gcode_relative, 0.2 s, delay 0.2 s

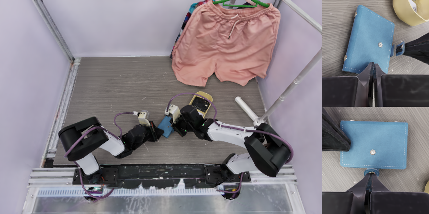R 219 -68 42, 39 61 -69, 84 -55 -1, 0. L 211 -3 33, 67 -63 -39, -33 -73 60, 0. Camera -175 -11 949, 50 1 -87, -1 -100 -2

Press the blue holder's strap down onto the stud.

T1 G91 G1 X2.7 Y3.7 Z-1.8 A-0.1 B-0.1 C0.1 S0.0
T2 G91 G1 X0.0 Y0.0 Z-0.6
